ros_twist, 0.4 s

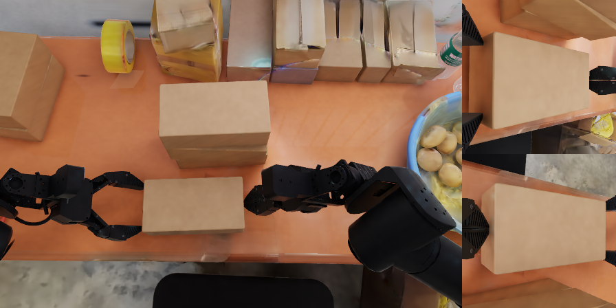R 294 8 72, -5 57 -82, 100 9 0, 0. L 275 238 58, 7 -74 -67, -100 -10 0, 80. Camera 153 44 801, 32 2 -95, 5 -100 0

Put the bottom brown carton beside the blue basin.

right_twist: {linear: {x: -0.002, y: -0.131, z: 0.005}, angular: {x: 0.00, y: -0.01, z: -0.01}}
right_gripper: {position: 0.000}
left_twist: {linear: {x: -0.002, y: -0.133, z: 0.006}, angular: {x: 0.00, y: 0.01, z: 0.00}}
left_gripper: {position: 0.080}
